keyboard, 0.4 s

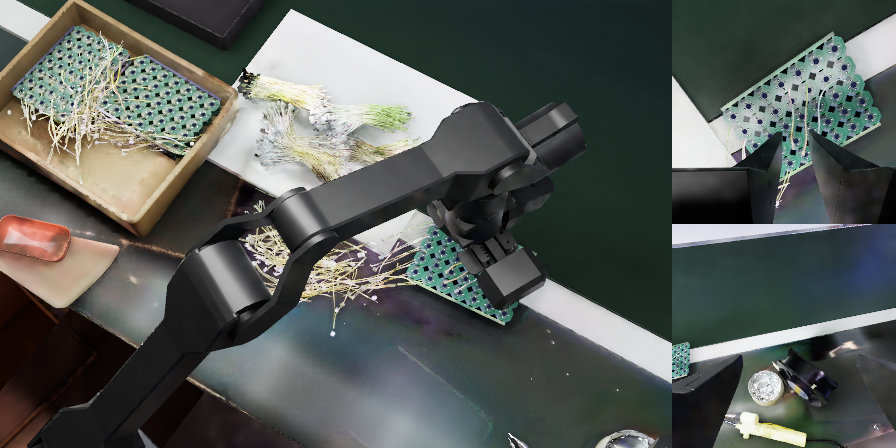R 319 691 80, 54 63 56, 72 -1 -69, 86. L 147 909 384, 8 100 3, 50 -1 -87, 19. Camera 975, 0 91 41, 100 0 0

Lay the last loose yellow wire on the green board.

L> a38 r9 w5 q1
